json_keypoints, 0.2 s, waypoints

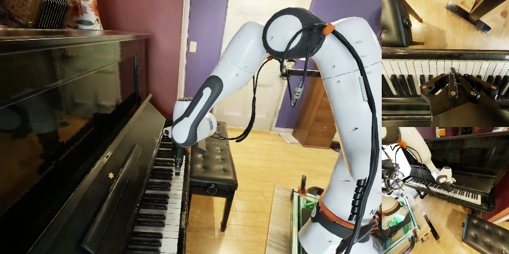R 550 -99 16, 2 1 -100, -41 91 0, 0. Camera 220 555 588, 37 -83 -42, -89 -44 10
{"arm": {"points": [547.9, -100.3, 135.7, 554.6, -107.8, 15.7, 546.3, -89.6, 15.8]}}

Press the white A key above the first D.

{"arm": {"points": [550.7, -117.5, 131.2, 554.3, -126.1, 11.1, 545.8, -108.0, 11.3]}}
